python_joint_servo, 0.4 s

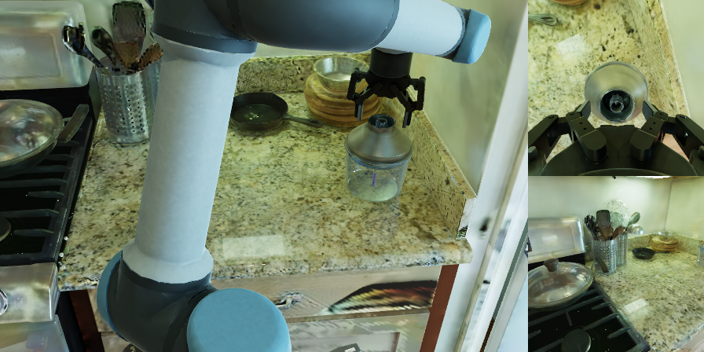R joints -221 -70 94 -113 -90 -20, 544 -289 170, 0 0 -100, -34 -94 0, 81. Camera -421 -6 763, 80 -4 -60, -5 -100 0
arm.servo_j([-3.849, -1.228, 1.636, -1.973, -1.571, -0.357])
arm.gripper.move(0.081)

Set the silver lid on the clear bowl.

arm.servo_j([-3.849, -1.231, 1.639, -1.981, -1.573, -0.356])
arm.gripper.move(0.085)
